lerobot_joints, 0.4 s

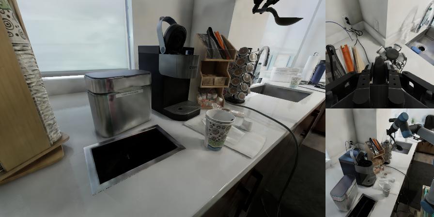R joints -215 -84 74 -127 -93 4, 622 -291 498, 57 -46 -68, -65 -76 -3, 25. Camera 279 493 305, 74 -54 -40, -58 -81 3
{"j1.pos": -215.3, "j2.pos": -84.2, "j3.pos": 74.3, "j4.pos": -127.1, "j5.pos": -92.7, "j6.pos": 4.4, "grip.pos": 29}

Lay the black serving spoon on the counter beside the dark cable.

{"j1.pos": -220.8, "j2.pos": -95.2, "j3.pos": 89.2, "j4.pos": -130.7, "j5.pos": -90.8, "j6.pos": 3.4, "grip.pos": 0}
